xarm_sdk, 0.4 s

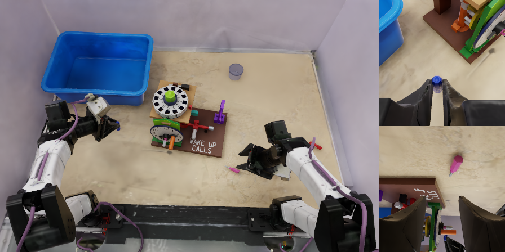R 187 -192 66, 13 30 -94, -96 26 -5, 42. L 283 245 146, 57 -72 -39, -78 -62 0, 13. Camera -158 -1 963, 47 0 -88, 2 -100 2
right.set_servo_cartesian([187.2, -191.6, 66.2, -176.9, 19.1, -104.0])
right.set_gripper_position(399)
left.set_servo_cartesian([283.3, 245.0, 146.1, -179.7, -66.9, -51.7])
left.set_gripper_position(122)

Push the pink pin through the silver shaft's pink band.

right.set_servo_cartesian([171.2, -190.4, 59.6, -181.9, 18.5, -106.3])
right.set_gripper_position(401)
left.set_servo_cartesian([283.2, 244.9, 146.0, -179.9, -66.8, -51.4])
left.set_gripper_position(0)
